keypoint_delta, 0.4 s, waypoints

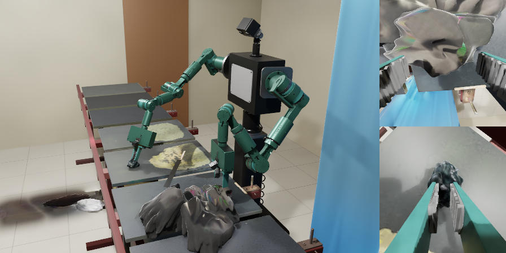R -299 810 1720, -29 88 -38, -84 -5 54, 14. L 137 736 1341, 0 100 1, -31 -1 95, 80. Camera 863, 0 34 94, 100 0 0

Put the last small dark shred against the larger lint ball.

R500495500497500503504500498 L500500500
